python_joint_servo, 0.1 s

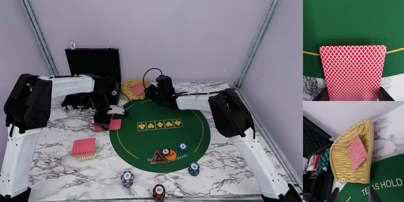R joints 37 146 111 10 3 49, 565 7 78, 77 50 -40, 12 -72 -68, 35. L joints -26 128 100 -61 4 63, 386 204 20, 1 -7 -100, -100 -3 0, 62. Camera -160 -6 637, 76 0 -65, 0 -100 1
right.servo_j([0.641, 2.545, 1.946, 0.183, 0.059, 0.861])
right.gripper.move(0.035)
left.servo_j([-0.448, 2.229, 1.743, -1.060, 0.077, 1.102])
left.gripper.move(0.062)

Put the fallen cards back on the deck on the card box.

right.gripper.move(0.036)
left.servo_j([-0.448, 2.212, 1.742, -1.076, 0.074, 1.100])
left.gripper.move(0.057)
